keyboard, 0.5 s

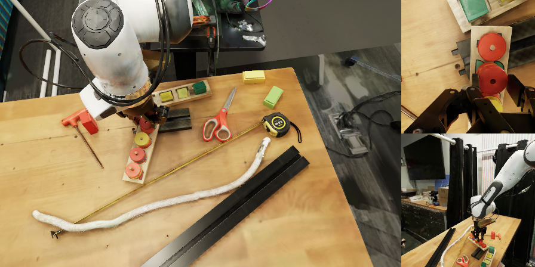R -135 576 320, -1 99 12, 98 3 -18, 35. Camera 642, 1 89 45, 100 -1 0

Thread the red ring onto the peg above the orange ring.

> f5 x35
